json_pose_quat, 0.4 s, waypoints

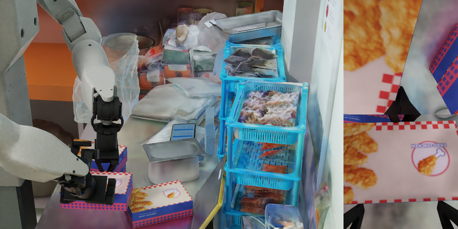R 373 -310 122, 2 65 -76, 100 -2 1, 90. L 380 -180 107, -8 -2 -100, -23 97 -1, 0. Camera 685 -1462 938, -8 89 -44, 100 9 0
{"right": {"position": [0.373, -0.310, 0.122], "rotation": [0.240, -0.668, -0.658, -0.252], "gripper": 0.090}, "left": {"position": [0.380, -0.180, 0.107], "rotation": [0.039, 0.115, -0.993, 0.007], "gripper": 0.000}}

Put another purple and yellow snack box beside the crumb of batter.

{"right": {"position": [0.317, -0.307, 0.105], "rotation": [0.241, -0.698, -0.614, -0.279]}, "left": {"position": [0.335, -0.219, 0.094], "rotation": [0.049, 0.046, -0.997, 0.034]}}
